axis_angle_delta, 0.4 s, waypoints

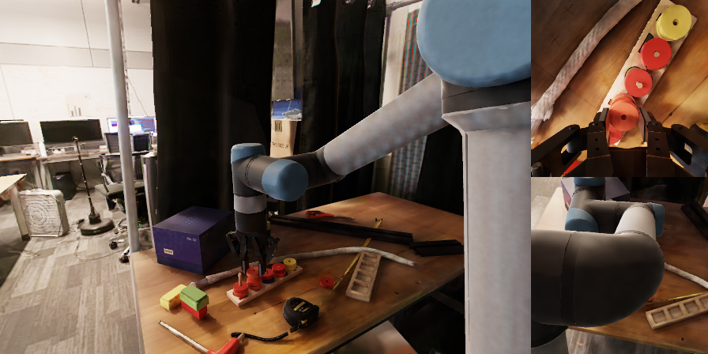R 499 126 67, 0 0 -100, -85 -53 0, 33. Camera -8 447 444, 79 -57 -24, -59 -81 -3

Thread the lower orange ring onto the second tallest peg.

position: 0.0 0.0 -0.4; rotation: -0.03 0.99 -0.15 0.2; gripper: 0.0
